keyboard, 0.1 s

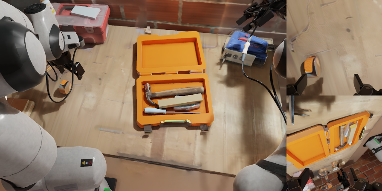R 336 668 717, -77 58 -27, 1 -41 -91, 79. L -371 787 604, -1 100 1, 91 2 -42, 90. Camera 915, -7 85 53, 100 8 0

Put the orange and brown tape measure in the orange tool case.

L> a9 w2 q1
